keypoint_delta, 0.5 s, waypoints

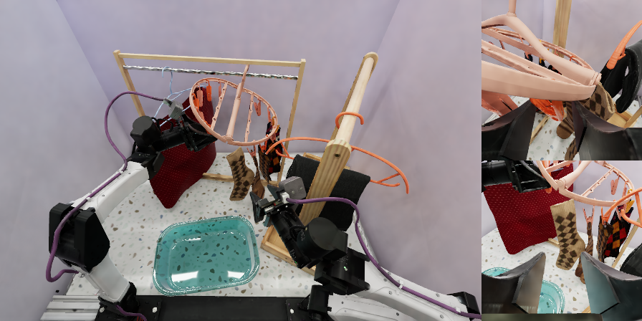R 50 452 324, -42 -12 90, 90 -2 43, 46. L -104 444 556, 92 -15 37, 35 -12 -93, 47. Camera 851, -1 72 69, 100 1 0

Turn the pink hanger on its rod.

R500500500504500502496500498 L487500505502499495499500504
